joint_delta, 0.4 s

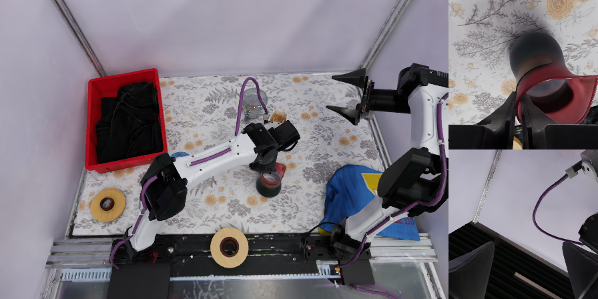R joints -22 100 98 -84 -72 66, 347 -261 349, 38 87 -30, -86 22 -46, 77. L joints -60 121 108 -61 -10 -44, 230 -84 124, 32 -15 -94, -28 -96 6, 6. Camera -110 27 892, 48 1 -88, -1 -100 -2

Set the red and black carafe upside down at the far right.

R590460419558518496509 L500500497500500500494
